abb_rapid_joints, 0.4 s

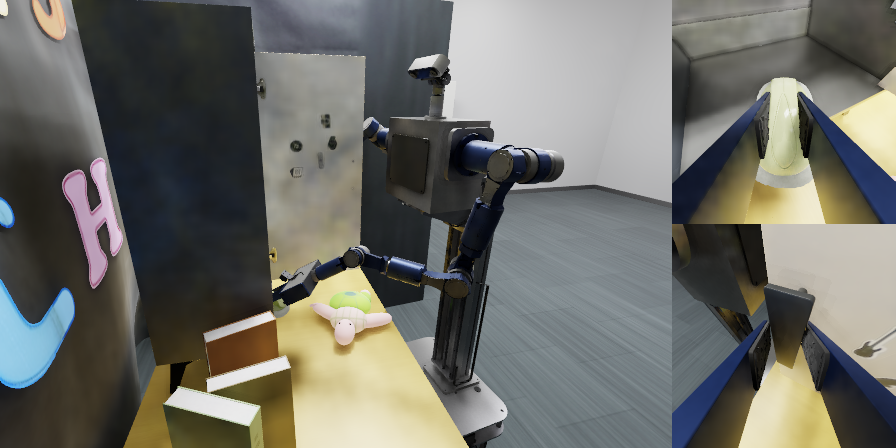R joints -51 72 110 -123 129 133 -15, 206 -224 553, -29 78 -55, 94 35 0, 29. L joints -94 -102 135 -83 21 39 -18, 558 15 199, 70 -47 -53, -56 -83 0, 20. Camera 673 926 768, -32 -88 -34, -94 34 0
T_ROB_R: MoveAbsJ [-51.2,71.6,110.2,-122.8,128.5,133.1,-14.8], vmax, fine, tool0;
T_ROB_R: g_MoveTo 29.3;
T_ROB_L: MoveAbsJ [-94.2,-102.2,134.9,-83.2,20.9,38.7,-18.1], vmax, fine, tool0;
T_ROB_L: g_MoveTo 19.9;

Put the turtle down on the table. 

T_ROB_R: MoveAbsJ [-51.3,71.6,110.1,-122.7,128.7,133.5,-15.3], vmax, fine, tool0;
T_ROB_R: g_MoveTo 23.8;
T_ROB_L: MoveAbsJ [-107.5,-112.5,127.0,-56.5,25.1,27.5,-22.2], vmax, fine, tool0;
T_ROB_L: g_MoveTo 14.1;
